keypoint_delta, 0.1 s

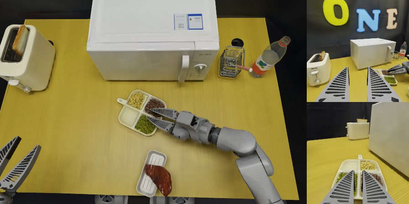R -28 741 188, -82 42 39, 43 0 91, 22. L -358 526 49, 35 27 90, 93 0 -36, 54. Base. Camera 797, -3 95 31, 100 3 0

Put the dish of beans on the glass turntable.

R501504501503500507500500498 L500500500496500502504500498 B500500500
